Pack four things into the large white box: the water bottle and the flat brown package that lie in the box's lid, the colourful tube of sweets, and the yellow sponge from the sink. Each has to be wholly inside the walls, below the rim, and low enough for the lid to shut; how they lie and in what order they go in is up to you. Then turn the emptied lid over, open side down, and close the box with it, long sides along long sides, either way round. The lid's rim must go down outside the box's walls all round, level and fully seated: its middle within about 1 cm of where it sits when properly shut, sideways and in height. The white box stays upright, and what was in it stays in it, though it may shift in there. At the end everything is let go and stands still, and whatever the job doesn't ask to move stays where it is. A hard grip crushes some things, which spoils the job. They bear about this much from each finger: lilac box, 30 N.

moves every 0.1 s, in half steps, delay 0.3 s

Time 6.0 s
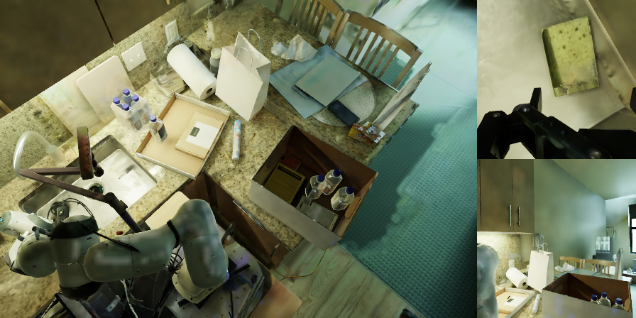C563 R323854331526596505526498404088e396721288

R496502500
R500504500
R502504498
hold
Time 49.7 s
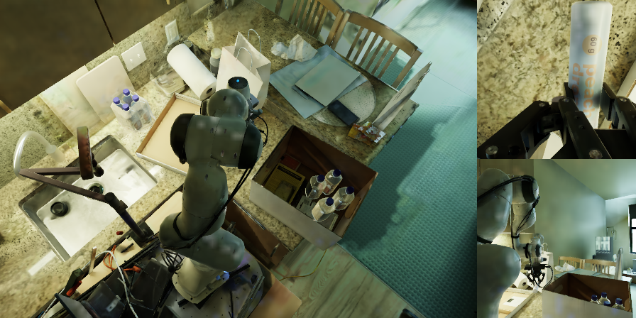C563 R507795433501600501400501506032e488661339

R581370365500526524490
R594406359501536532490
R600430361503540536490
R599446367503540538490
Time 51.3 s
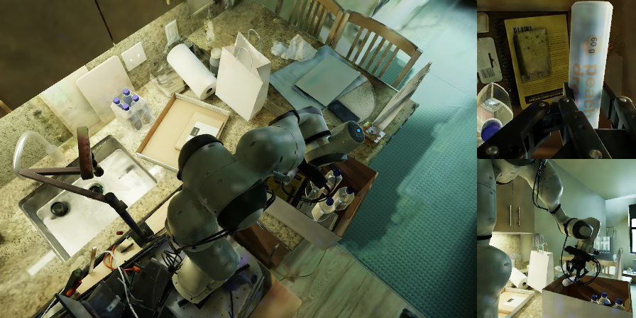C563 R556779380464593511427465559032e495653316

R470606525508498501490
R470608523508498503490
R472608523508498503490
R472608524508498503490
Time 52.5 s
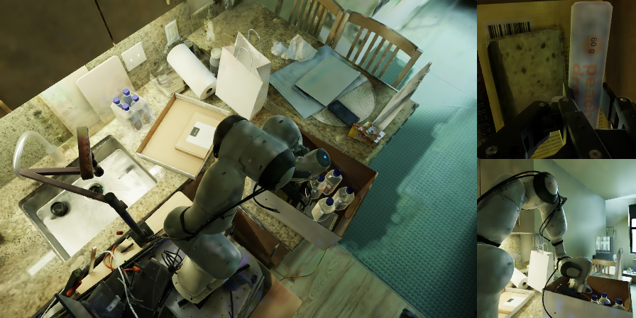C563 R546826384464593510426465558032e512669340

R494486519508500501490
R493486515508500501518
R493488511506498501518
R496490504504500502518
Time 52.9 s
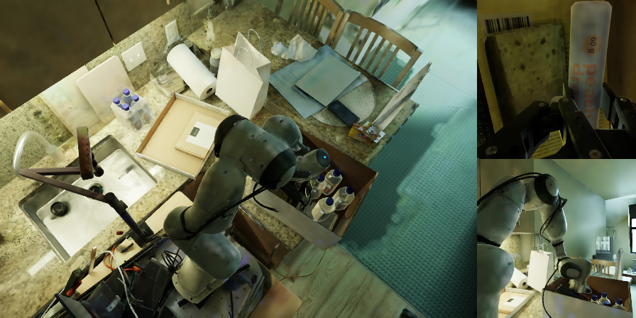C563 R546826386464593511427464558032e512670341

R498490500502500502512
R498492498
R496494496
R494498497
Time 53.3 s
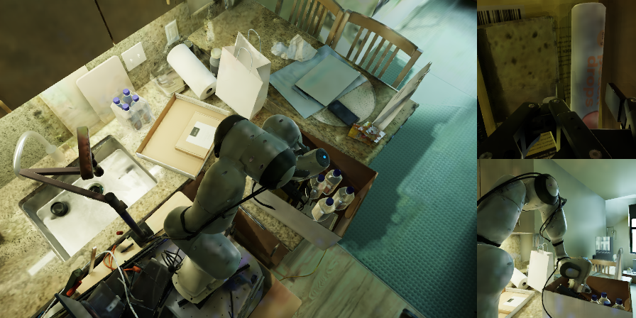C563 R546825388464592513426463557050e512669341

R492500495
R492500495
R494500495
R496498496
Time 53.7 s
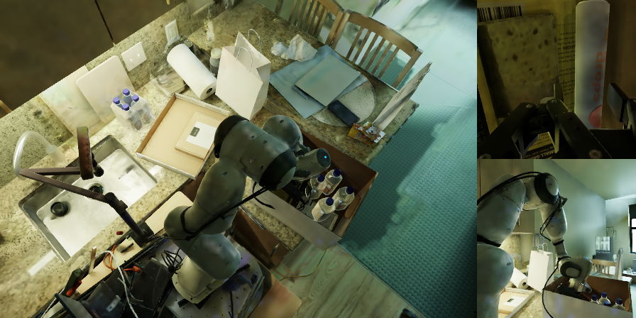C563 R546825388464592514427463557050e512669340

hold
hold
hold
hold
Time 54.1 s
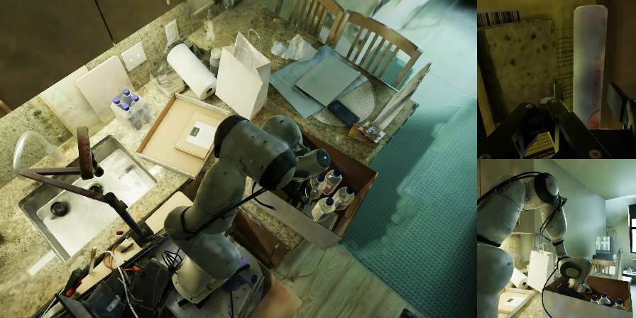C563 R545825387463592514427462557050e512669340

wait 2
R514472495
R523444490
R545396482
R558356477
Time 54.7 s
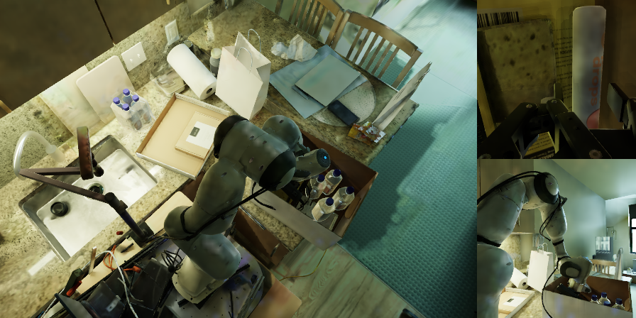C563 R545824387463592514427462557050e511668339

R568328474
R570316474
R566312476
R562316477
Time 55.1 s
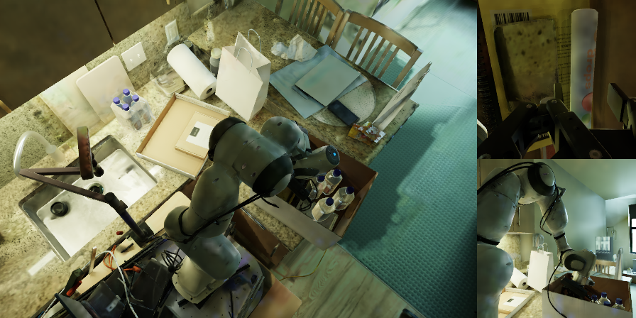C563 R552808384462591514426461555050e507662331

R508338499493500493500
R458362520491498487500
R393416545488496483500
R351458561490496481500
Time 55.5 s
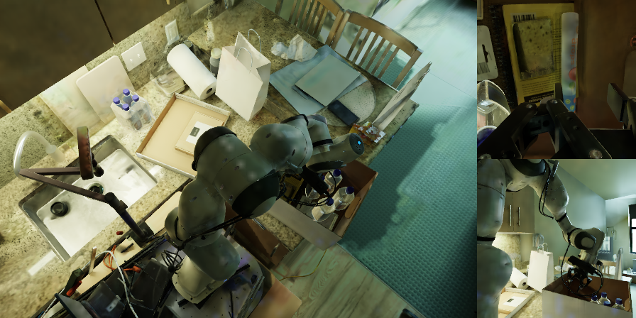C563 R560780381462591515426460555050e497654318

R325492563490496479500
R325510561492496477500
R330514559494496474500
R335510560494498474500
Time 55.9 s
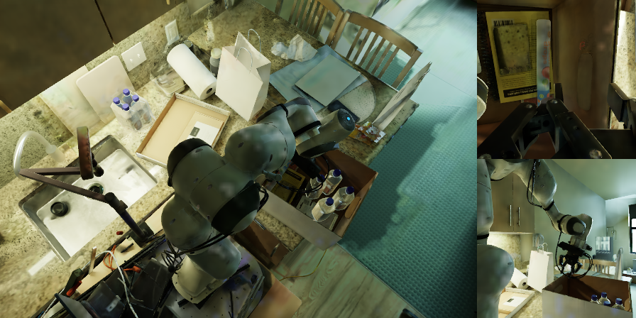C563 R542768389467594511422466553050e486650309

R339508564496498474500
R339504568498498474500
R339504570498498474500
R340504574498496476500
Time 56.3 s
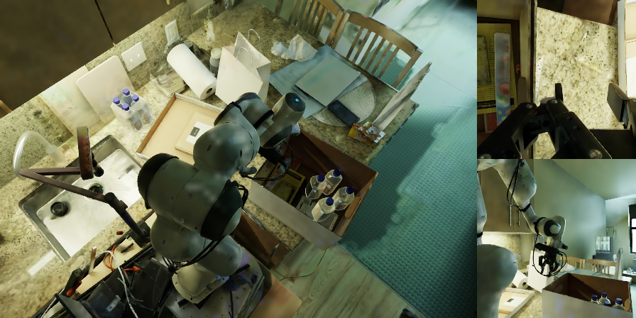C563 R514770398475597505417476551050e477649304

R338506576500496476500
R338506582500496478500
R335506588500496480500
R332508597498496482500
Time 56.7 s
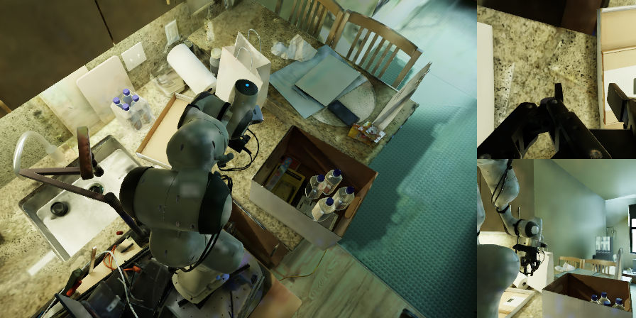C563 R488770406485599501413486548050e471649303

R328522601499496486500
R326536605499498488500
R326558603499498494500
R326572603
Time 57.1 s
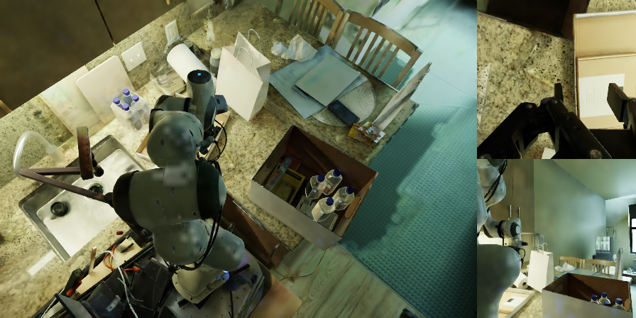C563 R463770414497600500410497544050e469650309

R330588601501500506500
R332600599501500508500
R334606597501500508500
R332610595501500508500
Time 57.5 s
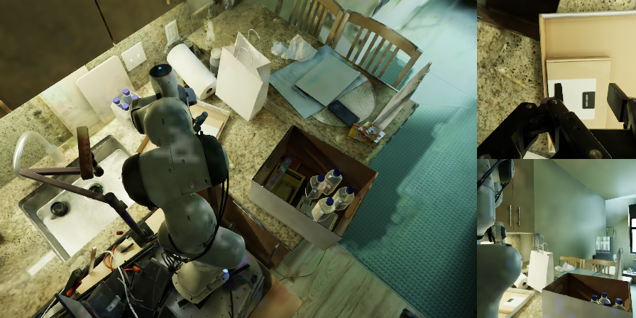C563 R441777423503600499409503542050e470654325

R330612595501500506500
R332614595
R339612592
R347610587500502504500
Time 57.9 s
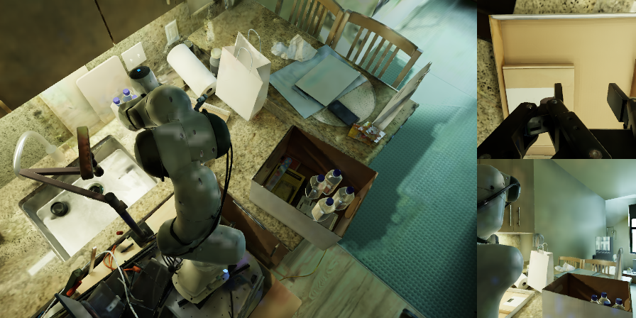C563 R419790432501600499408502539050e469663344

R378592575
R407576562
R442552547
R467534535
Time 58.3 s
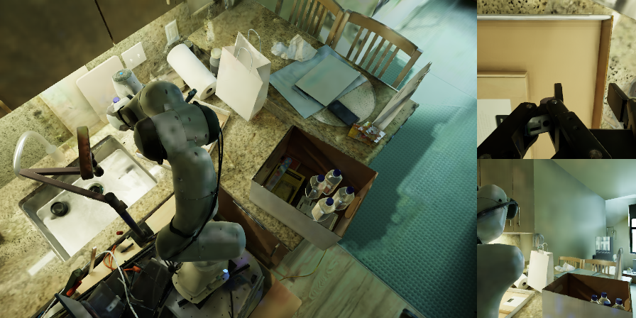C563 R398802440499600499407499538050e463676359

R482522526
R490516519
R491516515
R491518511
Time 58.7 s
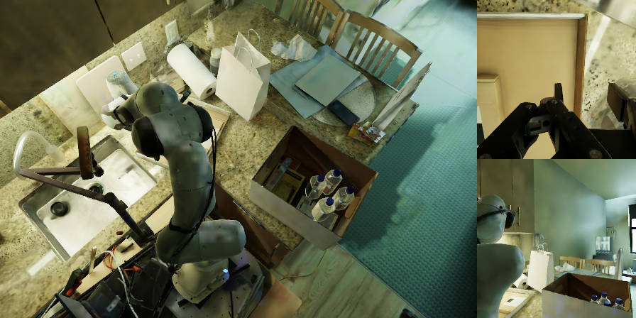C563 R392807445498600499408499538050e459683364

R489518509
R490516505
R494508505
hold
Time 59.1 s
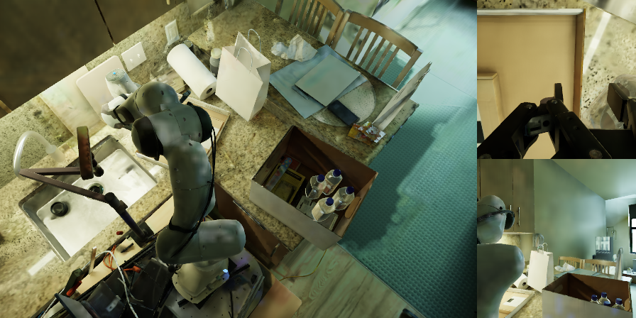C563 R391808446499600499408499539050e458685365

R502496502
R504494500
R504496498
R504498496
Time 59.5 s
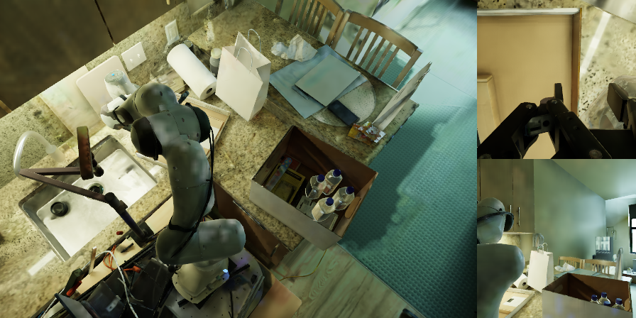C563 R390809447499600499408500540050e457687366

R504498496
R504498496
R504498496
R504498496
R504498496
R504498496
R504498496
R504498496
R502496496
R502496498
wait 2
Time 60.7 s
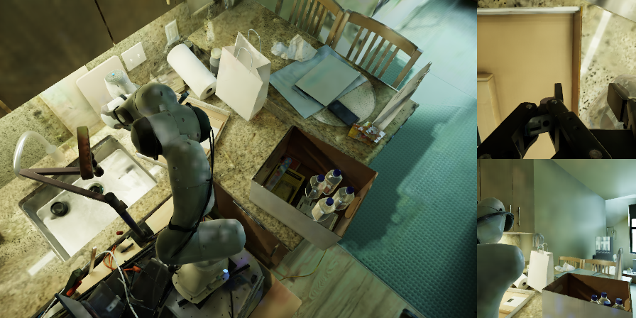C563 R391809446499600499408500540050e457686366

hold
hold
hold
hold
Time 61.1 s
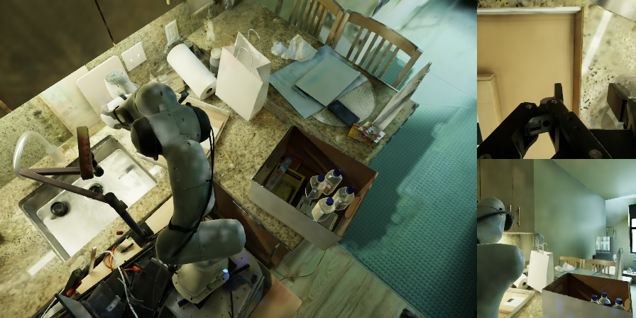C563 R391809446500600499408500540050e457686366

R494528503
R492554503
R486592505500498500495
R481624512502498502495
R479634516504498502492
R478632522
R478616524504500502492
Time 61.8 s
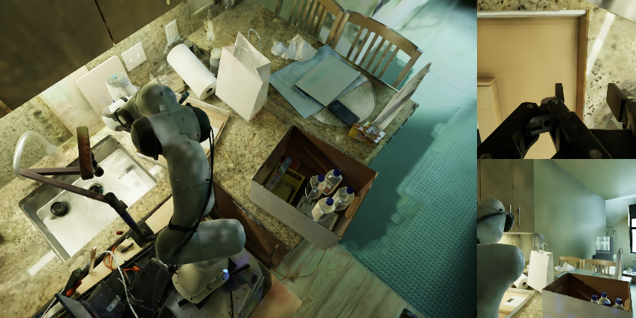C563 R392816444500600498408501539045e456689368

R480604528
R480572528504502502493
R482546526
R482526526506502499492
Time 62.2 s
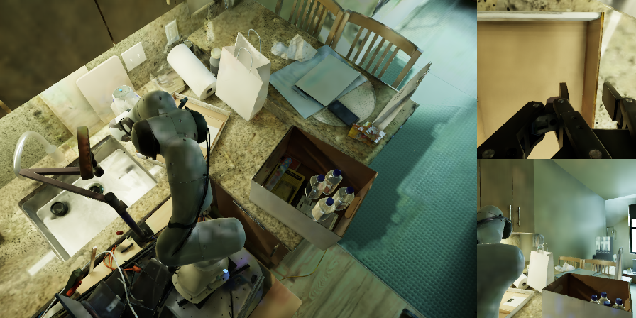C563 R391833444500600497408501538037e453698371

R484516523
R486514521506502499492
R487516517
R489516513504502500472
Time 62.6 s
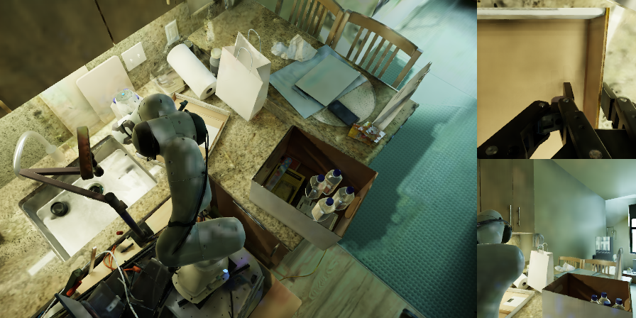C563 R391837445499600497408500538028e452702373

R493516509502502500476
R497510506500500500478
R498504504500500500488
hold
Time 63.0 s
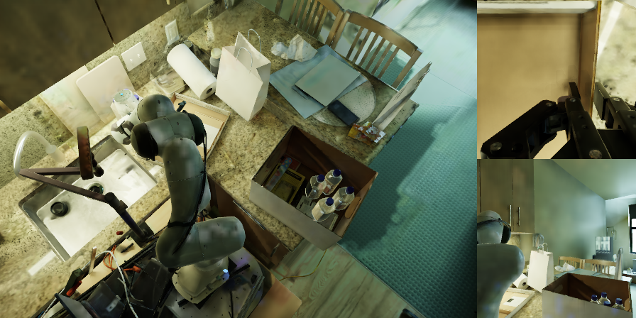C563 R389838446500600499408500539012e451704373

hold
hold
hold
hold
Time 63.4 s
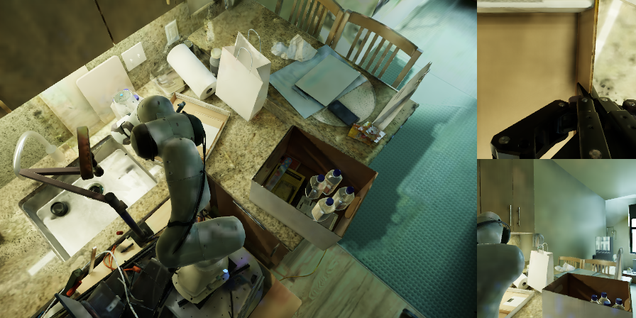C563 R389839447500600500408500539003e451704373

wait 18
R524498478500508500496
R545496460500516500497
R569496444500518500496
R585496432500520502496
R596496429500518502496
R602496429500518502496
R602496431502518502496
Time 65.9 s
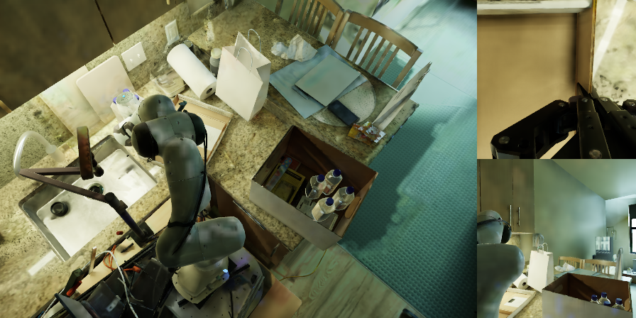C563 R394839443500600499410501543003e453701372

R603496433502518502496
R601496433502518502496
R601496435502518502496
R599494437502516502496
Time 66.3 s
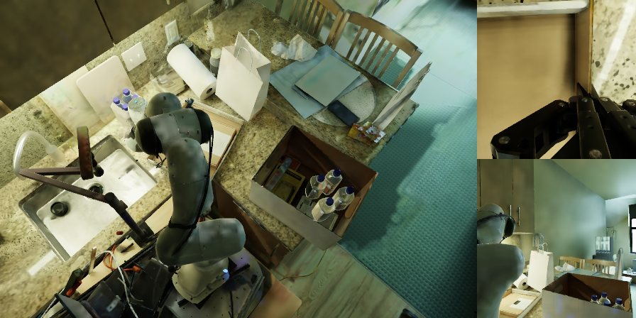C563 R408839436500600499412501548003e458693370

R597494439502516502496
R597494441502516502496
R598494443502516502496
R590494448502516504496
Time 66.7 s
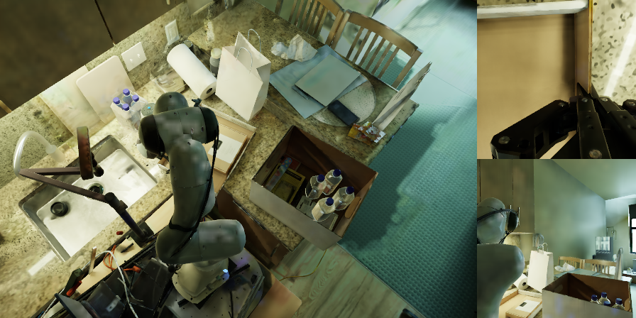C563 R422839429501600499415501552003e463686368

R580494455502514504496
R555494465502510504496
R546494472502508504496
R536494477502506502496
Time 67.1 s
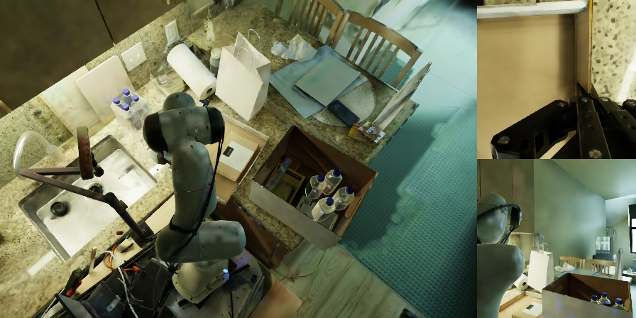C563 R436839423501600499418501557003e467682365

R534494479502506502496
R527494484504504504496
R525492486504504504496
R523492488504504504496
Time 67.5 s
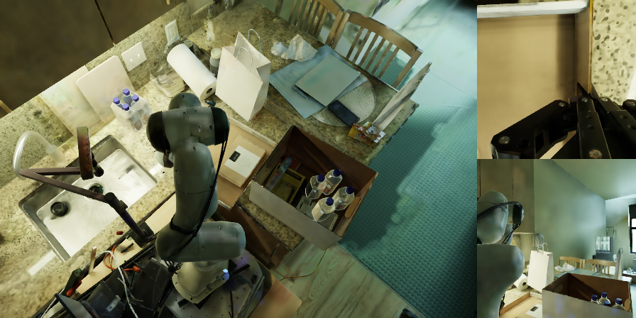C563 R442839420501600498420502559003e470680364

R523494490504504504496
R521494490504504504496
R521494492504504504496
R521492492504504502496
